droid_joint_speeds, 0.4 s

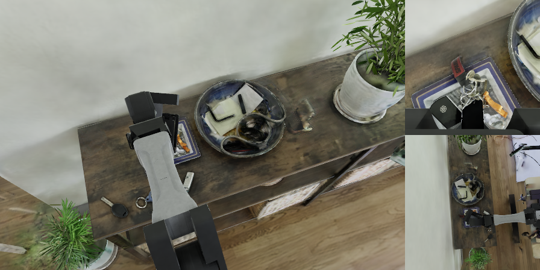R joints 2 131 112 -40 16 23, 535 -15 52, 50 -26 -83, -43 -90 2, 30. Camera 152 3 757, 47 -16 -87, -32 -95 0

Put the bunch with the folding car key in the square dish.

[0.00, -0.01, -0.01, 0.01, 0.00, 0.00, 1.00]
